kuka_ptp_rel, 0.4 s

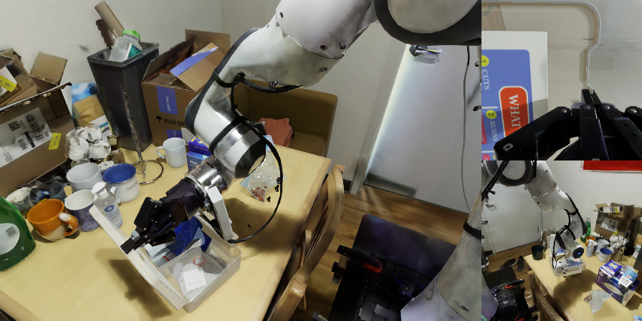R joints 1 25 -3 -127 97 106 -62, 565 214 208, 26 95 -19, 6 19 98, 3. Camera 214 420 673, 39 -70 -60, -88 -48 0

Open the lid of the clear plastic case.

PTP_REL {A1 -7.26, A2 9.32, A3 0.12, A4 3.56, A5 -1.02, A6 -16.56, A7 -5.36}
GRIP(0.0)
